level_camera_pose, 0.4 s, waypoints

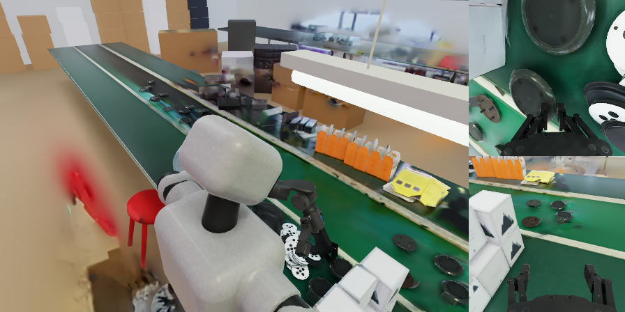R 436 643 196, 54 28 80, 83 1 -56, 72. L 350 832 638, 42 84 -35, -63 54 55, 13. Camera 868, 0 52 85, 100 0 0
R609661299554528580583501444072 L588708409542584465437554555013

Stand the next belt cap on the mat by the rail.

L587711408541584464437554555000
